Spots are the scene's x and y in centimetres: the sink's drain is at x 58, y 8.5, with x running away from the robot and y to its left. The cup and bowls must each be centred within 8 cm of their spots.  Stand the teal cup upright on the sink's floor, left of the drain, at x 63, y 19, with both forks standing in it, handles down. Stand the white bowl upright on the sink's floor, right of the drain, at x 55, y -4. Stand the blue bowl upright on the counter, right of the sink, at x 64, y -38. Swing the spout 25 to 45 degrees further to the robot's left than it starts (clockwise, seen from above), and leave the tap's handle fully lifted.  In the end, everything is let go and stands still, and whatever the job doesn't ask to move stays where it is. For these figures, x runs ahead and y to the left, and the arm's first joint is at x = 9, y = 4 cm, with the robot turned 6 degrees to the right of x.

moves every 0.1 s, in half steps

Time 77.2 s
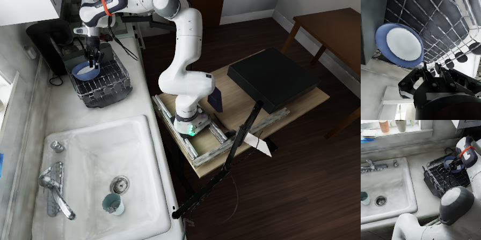C555 R373686476485587453592495462034e492596467

R488500550
R487502544
R485502540
R484502538504500502500
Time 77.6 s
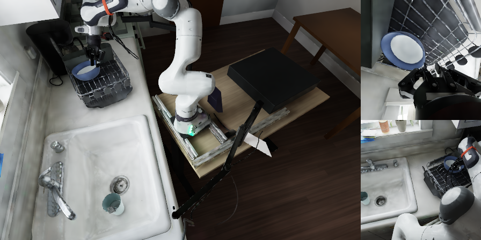C555 R374686481484588455592496460034e492596468

R486502538
R486502536502500502500
R486502532
R485502526
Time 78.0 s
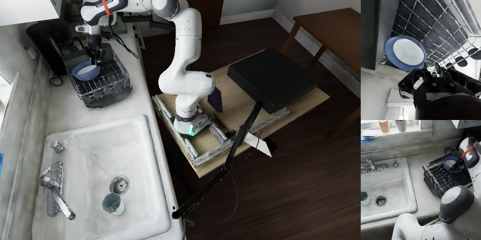C555 R374687483484588456591496460034e492596468

R485502522
R486502518
R486502518
R486500518
R486500518
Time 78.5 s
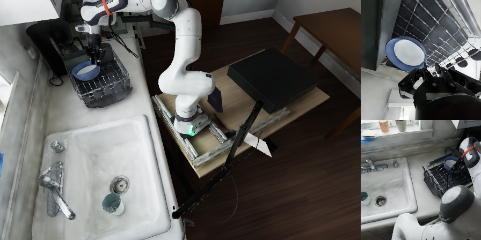C555 R373687484484589457591496460034e491596468

R488500514
R489502509
R493502505
hold
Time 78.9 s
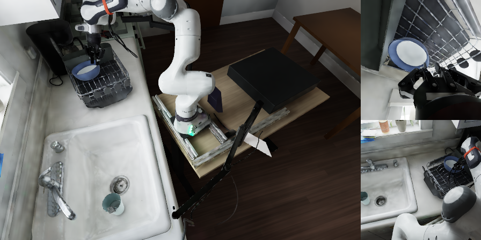C555 R372687486484588456592497460034e490599470

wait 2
R504498498
R504498498
R504498498
R504498498
R504498500
R504498500
R504498500
R504498498
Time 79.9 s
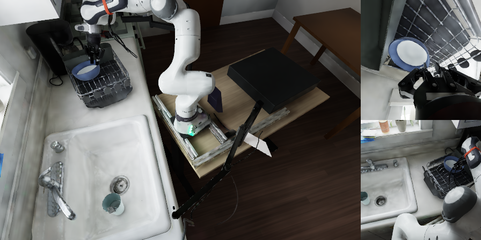C555 R371687486483588455592497460034e490599470

R504498498
R504500498
R504502498
R504502498
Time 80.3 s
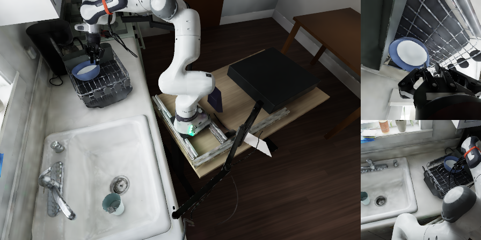C555 R371687486484588456592497461034e490599470

R504502498
hold
hold
hold
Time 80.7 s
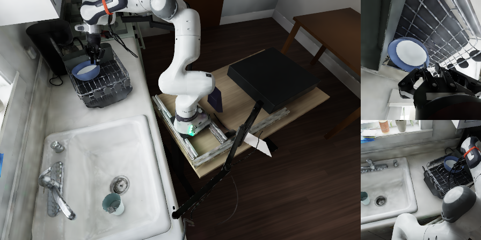C555 R372687486484588456592497461034e490599470

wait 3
R496498498
R496498498
R495514491
R494526487
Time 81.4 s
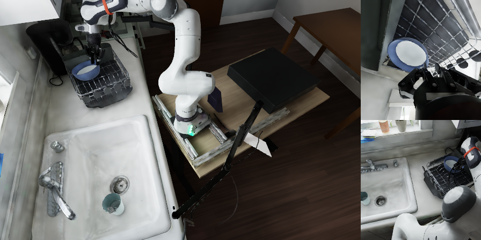C555 R372687485484588456592496461034e490598470

R492536483
R491530489
R491530493
R490530497
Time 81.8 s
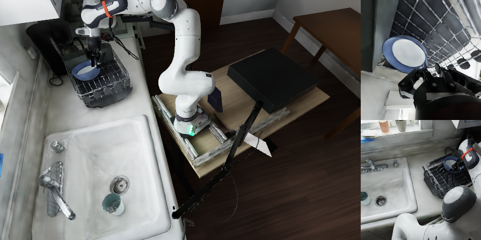C555 R372690483485588455592496461034e490598470

R490530497502504502500
R488532497
R488530497
R488530499
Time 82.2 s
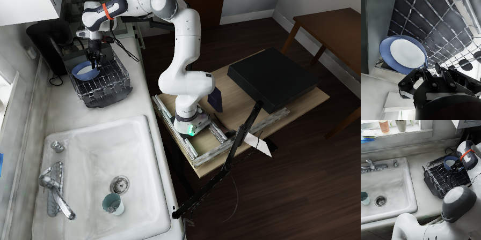C555 R372693481484588455592497461034e490599470

R488528499
R486524504
R486520504
R485516506
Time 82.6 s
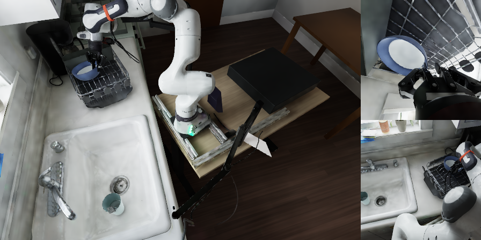C555 R373695481484588455592497461034e490599470

R485514506
R485514506
R485514506
R487512506
R488510503
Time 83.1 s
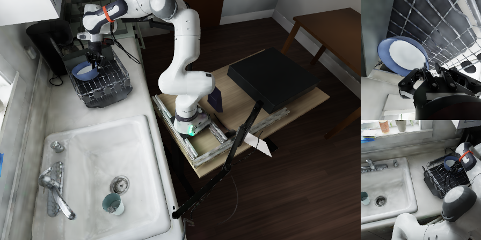C555 R372696481484589457592497460034e490599470

R490504503
R495498505
R497496504
R498494504
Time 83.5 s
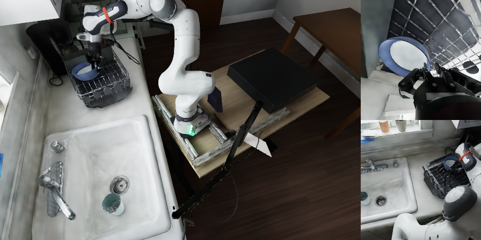C555 R371697481483588457591498460034e489600471

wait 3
R503500496
R504500498
R504500498
R504500498
R504500498
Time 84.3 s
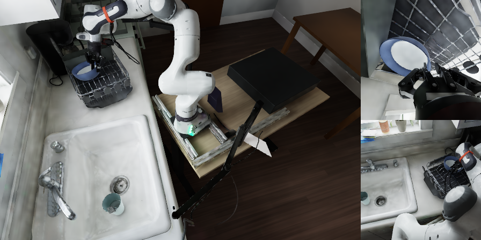C555 R370697481483588457591498460034e489600471

hold
hold
hold
hold
R500500500500500500466
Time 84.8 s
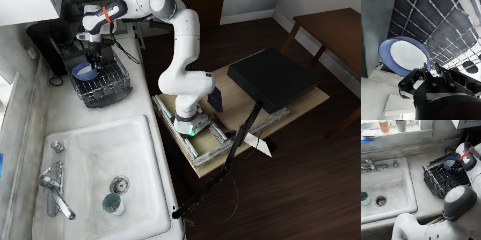C555 R371697481483588456592497460034e489600471

R500500500500500500466
R500500500500500500468
R500498500500500500478
R500498500500500500487
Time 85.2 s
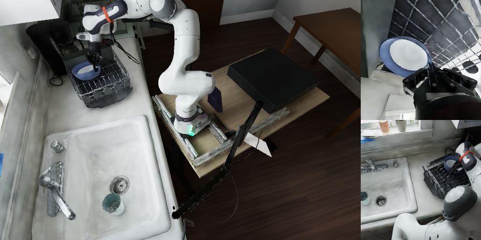C555 R371696481483588456591497460005e489600471

R502500500500500498495
R500500498500500500495
R500500498500500500495
R506482497503498488495
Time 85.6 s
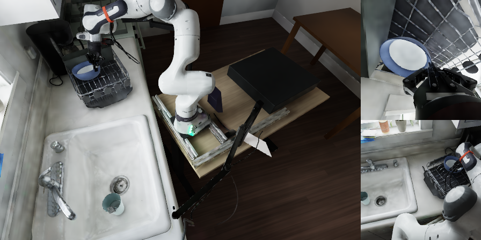C555 R371696482483588456591497460005e489600471

R511464495507496475495
R517444494508496469495
R519432494513496470495
R525426493517498492495
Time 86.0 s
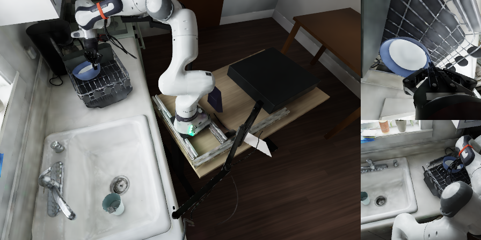C555 R372690479496590458591486462005e486598468

R532424494522500514495
R523432475523510525495
R515448454524518531495
R499474440523524527495
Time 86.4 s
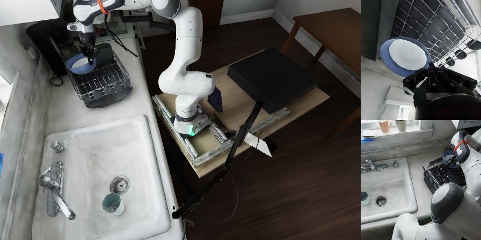C555 R371678475484592465590500457005e492589460

R484496433522528519495
R470506435520532514495
R458506439518534512495e479448394
R455500443516534512495e476456398
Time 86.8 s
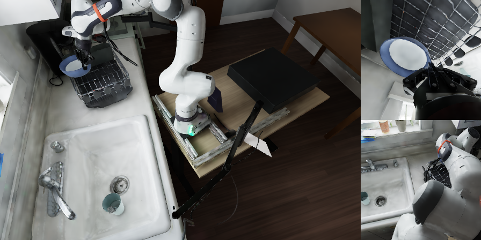C555 R366678463473592473584509446005e493582448

R451498445515534510495
R453496443515532510495
R454496439513530510495
R458500437513526509495
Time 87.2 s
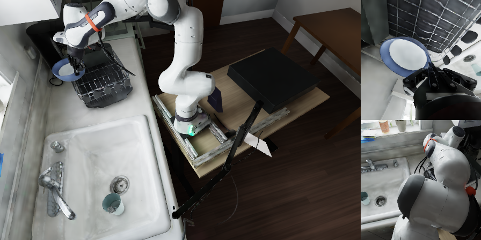C555 R358677451467592480576513436005e489579439

R462502436511524509495
R466502436511520507495
R470504437509518507495
R474504437509514507495
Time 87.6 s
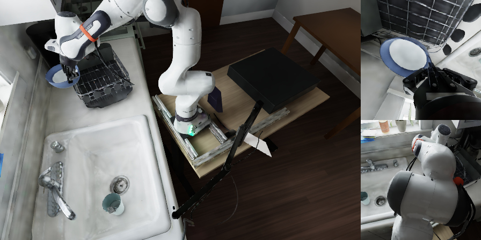C555 R353678437465592484571515431005e486577433

R476506436509512505495
R480508436509508505495
R482508434507506505495
R482508434507506505495
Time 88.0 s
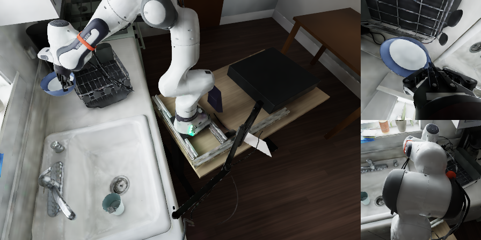C555 R351680426465592485570515430005e483577430

R482508434505506505495
R482508430505506505495
R479508428503504506495
R479514426503504506495
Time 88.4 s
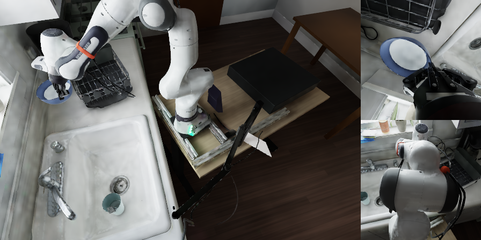C555 R350682412466593487569515429005e480578428

R477518426501502506495
R476534434499502506495
R475550443499502506495
R478568464497502506495
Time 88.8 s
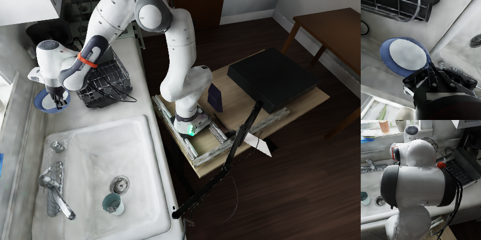C555 R349687401466593488569516430005e475580427

R479580478497502506495
R483588492495502507495
R486590498495502507495
R488566497497502506495
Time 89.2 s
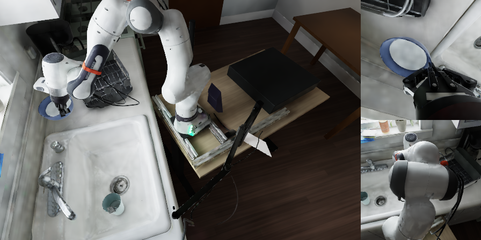C555 R347700400466593488569516429005e468584431

R489558495497500506495
R491548495497500506495
R490542497499500506495
R490532497499502506495
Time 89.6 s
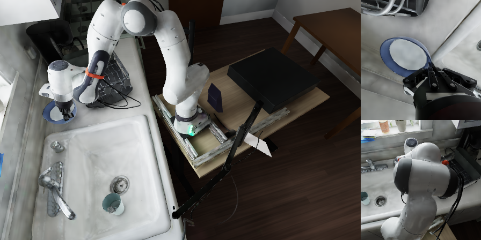C555 R348709399466593488569516429005e463588432

R490528497497502506495
R487520495497500506495
R488518497497500506495
R488516497499500506495e485508494
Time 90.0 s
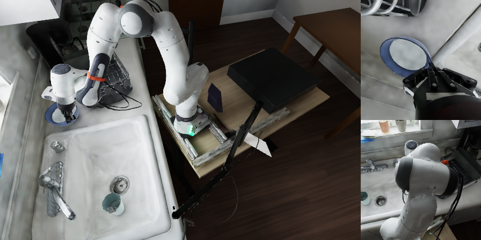C555 R348713399466593488569515429005e461590432

R488516497499500506495e485508492
R487514495499500506495
R487512495497500506495
R490510497497502506495
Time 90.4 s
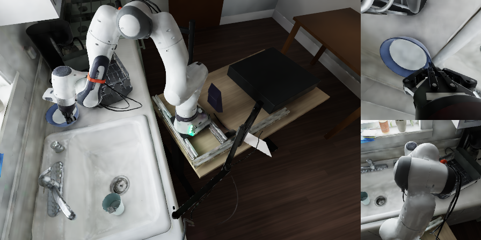C555 R347715399466593488569516429005e459590431

R492510497497502504495
R494508497
R494508497
R496508497
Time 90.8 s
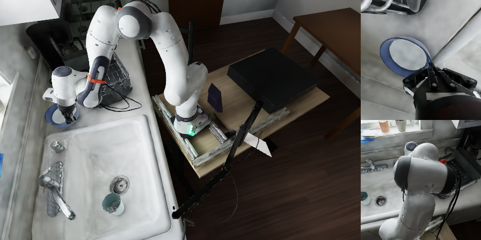C555 R347715399465593488568517429005e459590431

R496508497
R496508497
R498506498
R500506498
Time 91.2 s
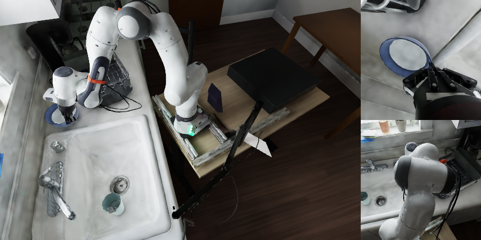C555 R346716399464592487568517429005e458591431

R502504498
R502504498500500500517
R502502498500500500517
R502502498500500500517
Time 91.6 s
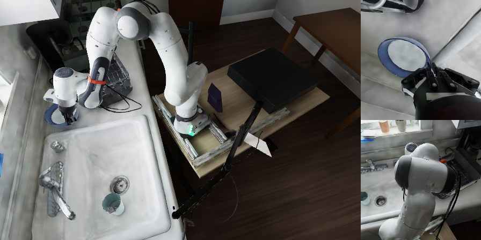C555 R347717399464592487568516428018e458591431

R500496500500500502508
R497490504
R497488504
R498490504
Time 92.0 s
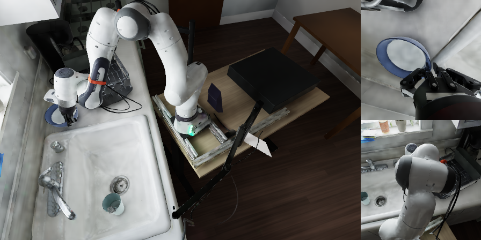C555 R346717399464592486568516428022e457592432

R500492504
R502492504
R504494503
R504494503
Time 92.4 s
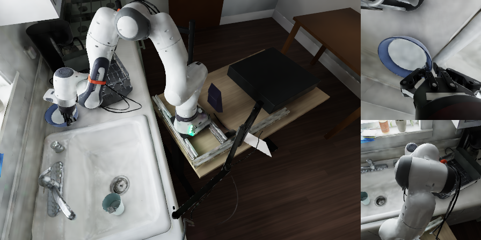C555 R346716399463592487568517428022e458592432

R506498503
R506500501
R508502501
R508504501
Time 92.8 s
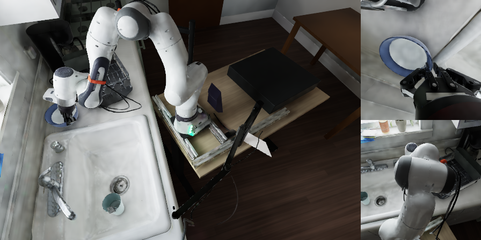C555 R345716399463592487568517428022e458591431

R508502501
R504502500
hold
hold
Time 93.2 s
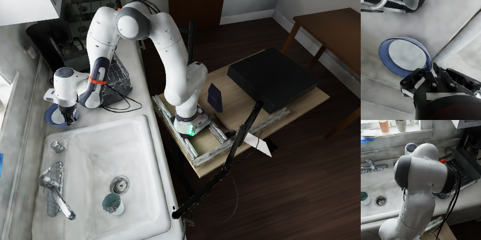C555 R346716399463592487568517428022e458591431

hold
R504488502498512496500
R510476503497522492500
R515464506497534488500
R519456506496542486500
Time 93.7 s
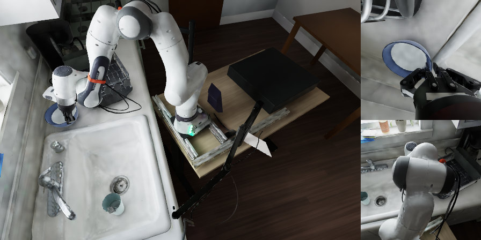C555 R347714400464593490560514421022e460589430

R504460503496546484500
R488470503494548485500
R470484506494550485500
R452492506492550485500
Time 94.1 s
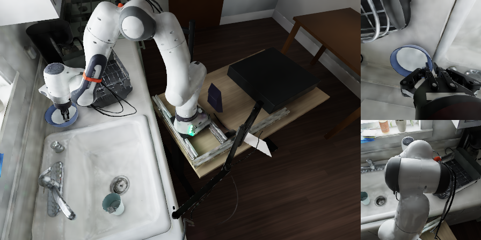C555 R346708402468595497540510409022e462587425

R442500505492550485500
R436506502490548483500
R433516498490546483500
R433526496488546483500
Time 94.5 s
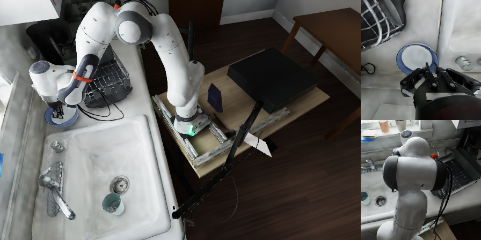C555 R340706404473596503516508402022e458589423

R446546488490532487500
R460562483491520489500
R474560483493510491500
R482558482493504493500
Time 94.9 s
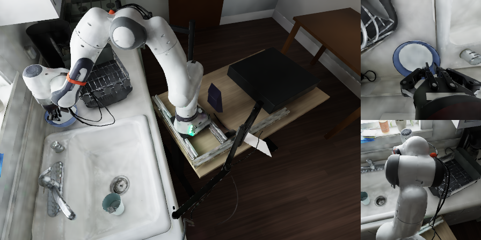C555 R336710402477597503505505400022e453593422

R486552482495502495500
R486540486
R486540488
R485540490
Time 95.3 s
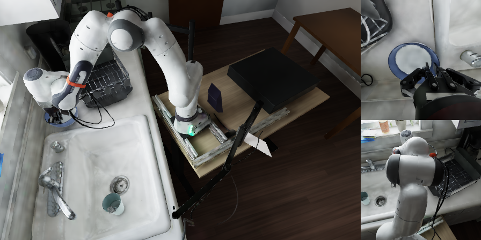C555 R336714401478598503504504400022e451595422

R483542492
R483542492
R483544490
R483544490
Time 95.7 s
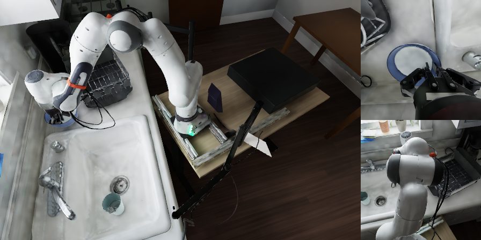C555 R337717401479598503504504400022e450596422

R483542490
R483536490
R483530490
R483526490
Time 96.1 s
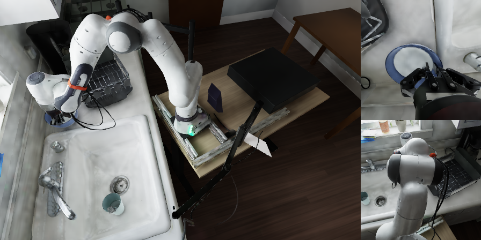C555 R336719401479598503504504400022e449597422

R483524490
R485522492
R489518495
R494510497
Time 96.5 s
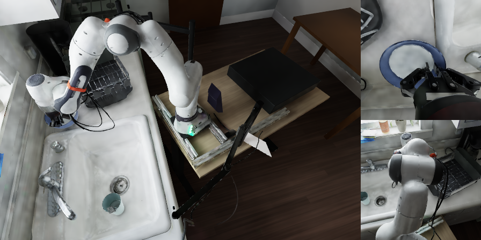C555 R334721400479598502505503400022e447600422

R498504500
hold
R502496504
R504496503
R504496503
R504496503
R504496503
R504496502
R504496503
R504496503
R504496502
R504496502
R504496502
R504498502
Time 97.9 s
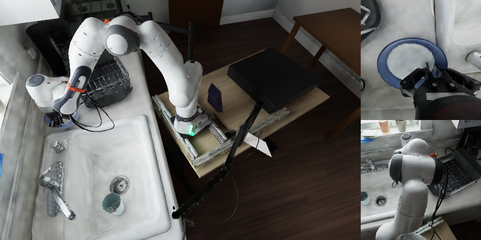C555 R334722400478598501505503400022e446600422

R504498502
R506500501
R506502499
R506502499
R506502499
R506502499500500500478
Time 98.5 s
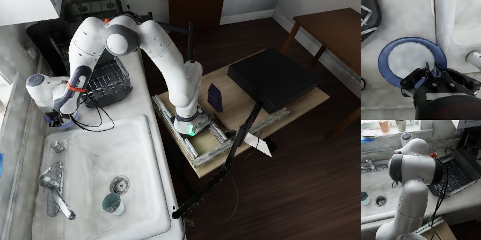C555 R334721400478598502505503400022e446600422

R504502500500500500478
R502502500500500500480
R500504500500500500488
R500506500500500500489
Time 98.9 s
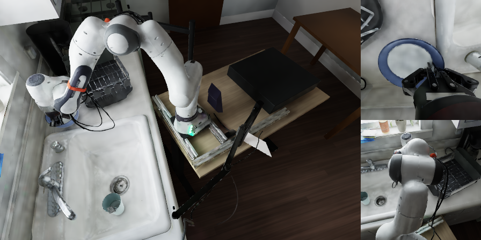C555 R334721400478598502505503400011e447599422

R500506500500500500489
R500506500
R500506500
R500506500
R500506500
R500484500
R500462500
R504442502508490503490
R510424503517482504490
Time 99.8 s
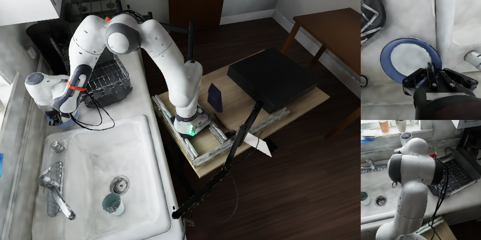C555 R334718400477597503507505400008e448598422

R516424502527474507491
R519426504531470508493
R521436504533466510494
R521442504535466510495
